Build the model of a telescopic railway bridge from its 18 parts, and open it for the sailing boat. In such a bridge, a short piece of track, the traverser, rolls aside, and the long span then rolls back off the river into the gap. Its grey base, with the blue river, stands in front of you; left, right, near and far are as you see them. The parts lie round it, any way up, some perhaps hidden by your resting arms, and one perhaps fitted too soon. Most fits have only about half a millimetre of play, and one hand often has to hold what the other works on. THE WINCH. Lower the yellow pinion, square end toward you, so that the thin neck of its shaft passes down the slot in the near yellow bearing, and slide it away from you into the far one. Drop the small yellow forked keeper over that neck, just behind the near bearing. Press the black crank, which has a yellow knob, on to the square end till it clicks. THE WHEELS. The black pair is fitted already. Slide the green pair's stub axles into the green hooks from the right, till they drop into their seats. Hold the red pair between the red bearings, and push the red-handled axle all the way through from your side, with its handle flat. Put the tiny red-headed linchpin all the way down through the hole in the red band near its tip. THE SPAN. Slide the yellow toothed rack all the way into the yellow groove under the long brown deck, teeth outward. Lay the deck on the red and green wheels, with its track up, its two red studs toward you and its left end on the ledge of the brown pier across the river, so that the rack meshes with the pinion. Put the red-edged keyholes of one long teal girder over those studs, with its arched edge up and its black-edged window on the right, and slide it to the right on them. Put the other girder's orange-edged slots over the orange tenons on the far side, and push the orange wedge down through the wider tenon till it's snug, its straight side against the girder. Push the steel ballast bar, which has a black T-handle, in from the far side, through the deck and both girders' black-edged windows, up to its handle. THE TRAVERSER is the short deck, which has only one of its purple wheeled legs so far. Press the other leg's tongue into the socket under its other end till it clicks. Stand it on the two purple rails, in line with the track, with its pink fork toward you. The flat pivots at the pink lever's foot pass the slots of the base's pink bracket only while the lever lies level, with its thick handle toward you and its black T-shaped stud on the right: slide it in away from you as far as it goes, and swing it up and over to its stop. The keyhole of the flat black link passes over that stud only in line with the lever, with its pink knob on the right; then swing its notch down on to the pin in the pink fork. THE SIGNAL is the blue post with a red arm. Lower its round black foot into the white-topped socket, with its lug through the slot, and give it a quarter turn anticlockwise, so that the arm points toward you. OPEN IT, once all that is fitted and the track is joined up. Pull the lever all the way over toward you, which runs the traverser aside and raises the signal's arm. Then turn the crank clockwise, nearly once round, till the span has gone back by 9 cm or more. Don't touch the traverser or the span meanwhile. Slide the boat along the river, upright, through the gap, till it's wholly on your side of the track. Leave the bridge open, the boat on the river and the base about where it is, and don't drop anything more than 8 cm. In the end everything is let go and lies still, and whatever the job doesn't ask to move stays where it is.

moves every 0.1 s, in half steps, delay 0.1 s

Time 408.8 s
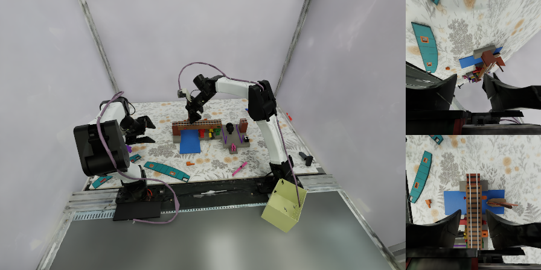C543 R485647439430572494494502600064 L439647405521591537490465593076

R550470525508502494500 L424522506485510524500
R562472529509502492493 L425524504485514524505
R570474532511502491493 L421522503485516524505
R586480535510504488494 L407526507482518524500
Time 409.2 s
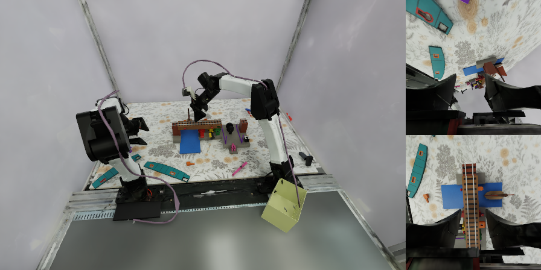C543 R492645443432574497496500600058 L428652407514595528496472596080

R577484530508504488500 L421522503485516521500
R584490525505504485495 L425522501485518521500
R589498519502504483500 L424518503485520521500
R601504521501506480500 L413522507485522521500
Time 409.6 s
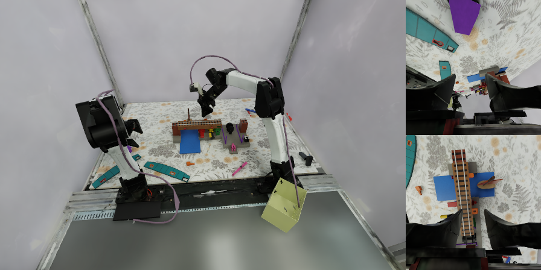C543 R502643448435576502500497600053 L418657408509598520503480598080

R589502516500504482500 L424520503484518518500
R595500515500506482495 L433518498486518517500
R595500513497506482495 L439510500488520516500
R605500513497508482500 L434510504490520515500
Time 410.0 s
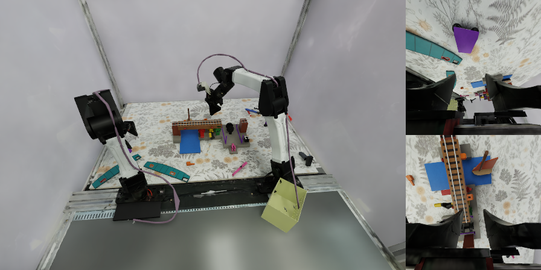C543 R514643452441580506504496600049 L409661409505599512511487599080

R593500509499506483500 L443508501490516512500
R596500508497506482500 L450508497491514511500
R595502503494504482500 L457506498491514511500
R602506504493506481500 L456504499491514511500
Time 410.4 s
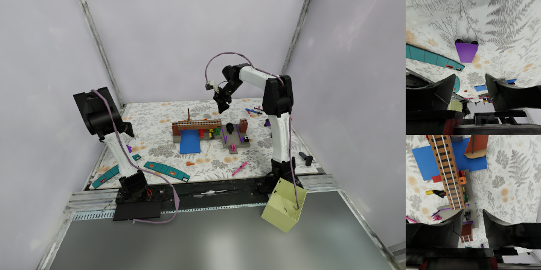C543 R527643456446584509510496599048 L404663409502600508517491598080

R589502500494504482500 L459504499492512509500
R595502503496506483491 L460504497492510509500
R595502500496504483491 L460504497491510508500
R603502499494506482494 L457504500491512508500
